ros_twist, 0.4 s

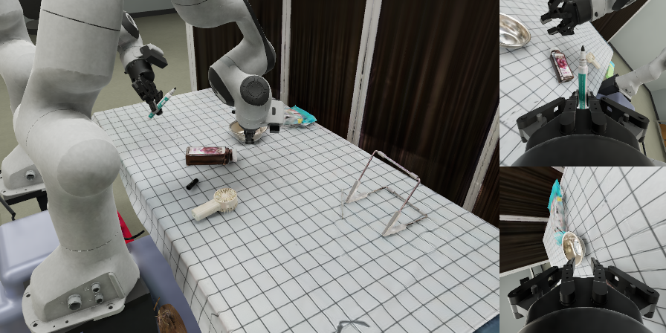R 542 16 97, 37 63 -68, -40 -56 -73, 34. L 318 198 157, -3 -79 -61, -72 -40 56, 15. Camera -57 -878 653, 47 70 -54, 83 -56 0

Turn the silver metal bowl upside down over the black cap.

right_twist: {linear: {x: 0.011, y: 0.005, z: -0.010}, angular: {x: 0.00, y: -0.10, z: 0.08}}
right_gripper: {position: 0.034}
left_twist: {linear: {x: 0.000, y: 0.000, z: 0.000}, angular: {x: 0.00, y: 0.00, z: 0.00}}
left_gripper: {position: 0.000}
